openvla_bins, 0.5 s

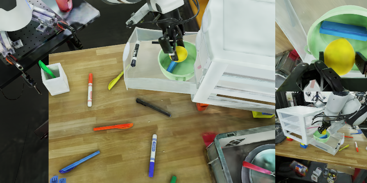R 136 -129 788, 34 76 56, 47 -65 59, 53. Camera 777, 1 -47 -88

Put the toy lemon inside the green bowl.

138 146 139 128 128 128 38
